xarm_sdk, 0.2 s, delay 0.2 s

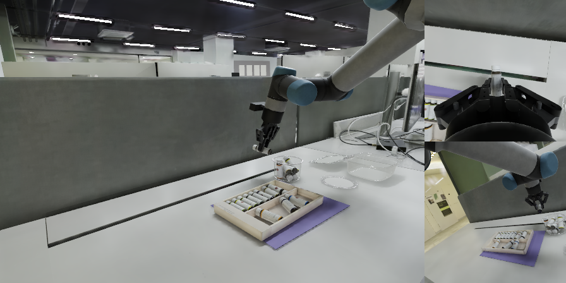R 793 -164 128, 27 5 -96, 13 -99 -2, 22. Camera 181 540 361, 78 -58 -22, -60 -80 -3
arm.set_servo_cartesian([792.5, -164.1, 127.9, -178.9, -15.9, 7.3])
arm.set_gripper_position(217)

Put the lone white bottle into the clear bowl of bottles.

arm.set_servo_cartesian([727.5, -233.8, 137.9, -179.8, -22.1, 21.5])
arm.set_gripper_position(0)
